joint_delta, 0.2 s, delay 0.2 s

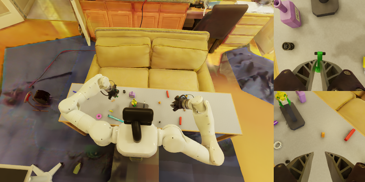R joints 53 29 -46 -124 17 49 71, 334 -285 397, 35 43 -83, 78 -63 0, 21. L joints 7 -26 7 -93 -13 9 -66, 433 228 311, 5 -26 -96, -96 27 -12, 7. Camera -164 -8 1500, 49 3 -87, 6 -100 0

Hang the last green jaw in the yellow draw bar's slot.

R500500500500500500500501 L531445463456365625526493
